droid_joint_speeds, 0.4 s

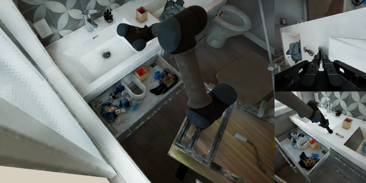R joints -183 -47 95 -141 -140 175, 658 -92 33, 0 -77 -64, -1 64 -77, 6. Camera 4 596 983, 33 -31 -89, -65 -76 2

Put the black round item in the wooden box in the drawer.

[-0.09, -0.18, -0.01, 0.08, 0.00, -0.16, 1.00]
